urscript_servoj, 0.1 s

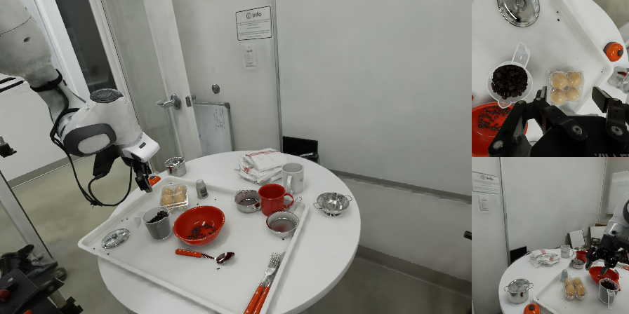R joints 4 27 15 -131 39 176 22, 565 168 167, 26 25 -93, 64 67 36, 71. Camera 133 -521 583, 72 53 -44, 54 -83 -13
servoj([0.0660, 0.4729, 0.2592, -2.2936, 0.6730, 3.0702, 0.3917])
rq_move(42)

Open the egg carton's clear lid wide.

servoj([-0.3139, 0.6633, 0.5979, -2.1771, 0.7627, 3.1882, 0.1004])
rq_move(15)
